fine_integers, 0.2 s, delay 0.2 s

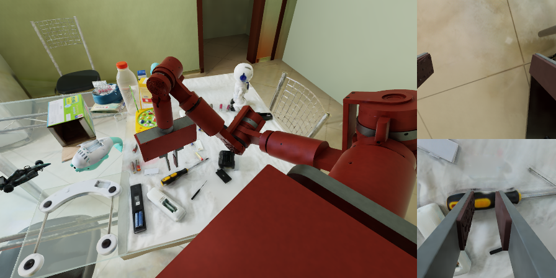R 470 -241 64, 7 -1 -100, -23 -97 -1, 20. L 196 435 -409, 25 0 -97, 0 -100 0, 94. Base. Head -46 45. Camera 95 -42 585, 51 -50 -70, -71 -71 -1
47013,-24117,6408,-31144,3694,-1155,1961,19612,43469,-40858,-31172,55,-3881,9400,0,0,0,-8002,7787

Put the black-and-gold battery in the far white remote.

47399,-26507,6354,-31259,3367,-1275,1775,19622,43462,-40851,-31173,64,-3894,9400,-14,2,-4,-7991,7788
